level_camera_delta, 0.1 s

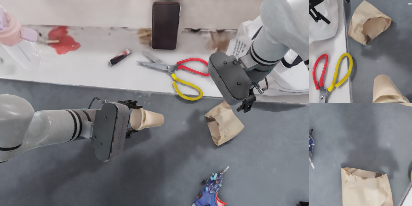R 217 586 265, 3 100 2, -43 0 90, 64. L -36 603 208, 52 78 34, -18 49 -85, 54. Camera 707, 2 92 38, 100 -3 0

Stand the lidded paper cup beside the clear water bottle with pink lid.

R500500500500500500500 L466481533503514518497
